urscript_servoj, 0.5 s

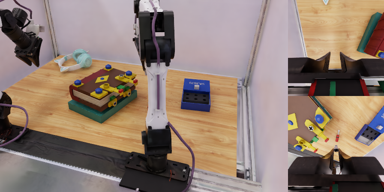R joints 23 103 104 -74 -2 -7, 333 -164 200, 25 15 -96, 50 -86 0, 16. L joints 6 63 59 -50 4 5, 263 324 181, 58 -1 -82, -1 -100 0, 35. Camera -556 -440 623, 81 26 -52, 30 -95 0
servoj([0.4021, 1.7988, 1.8133, -1.2853, -0.0427, -0.1245]) # right
rq_move(209) # right
servoj([0.1063, 1.1050, 1.0349, -0.8801, 0.0621, 0.0937]) # left
rq_move(157) # left

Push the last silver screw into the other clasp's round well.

servoj([0.6529, 1.8299, 1.9060, -1.3675, 0.0243, 0.0003]) # right
rq_move(255) # right
rq_move(154) # left
